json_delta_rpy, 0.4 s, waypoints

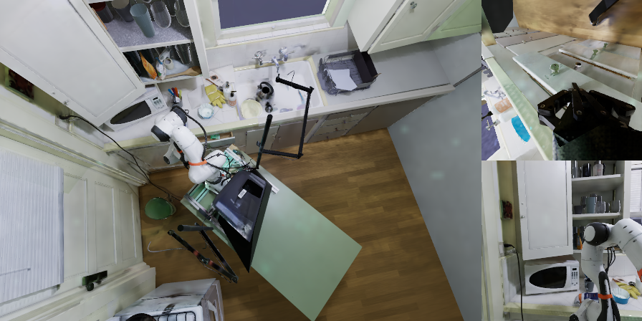R 308 -118 -122, -6 -75 -66, 46 57 -68, 0. Camera -373 123 1689, 18 -21 -96, -76 -65 0

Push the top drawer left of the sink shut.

{"arm": {"position": {"x": 32.7, "y": -24.1, "z": -2.8}, "rotation": {"roll": 1.0, "pitch": -0.8, "yaw": 1.6}}}
